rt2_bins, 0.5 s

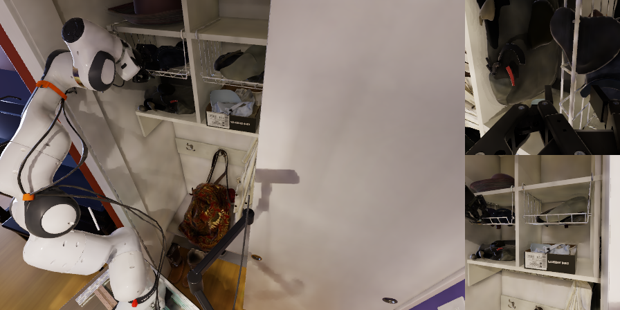R 486 278 237, 77 24 -59, 57 18 80, 44. Camera -68 -495 575, 62 42 -66, 57 -82 0

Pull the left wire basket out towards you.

0 127 128 128 128 128 129 254
